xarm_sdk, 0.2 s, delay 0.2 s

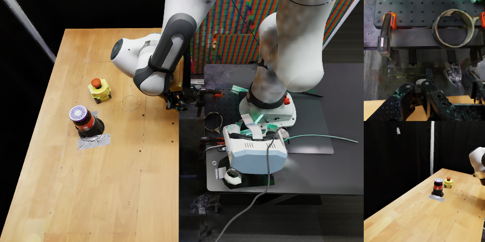R 291 19 87, -56 -1 -83, -1 100 0, 44. Camera 266 491 865, 3 -45 -89, -100 -6 0
arm.set_servo_cartesian([290.7, 19.0, 86.7, -179.7, -34.2, -179.4])
arm.set_gripper_position(430)

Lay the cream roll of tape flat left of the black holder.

arm.set_servo_cartesian([236.2, 23.5, 73.1, -180.0, -32.9, -180.3])
arm.set_gripper_position(437)
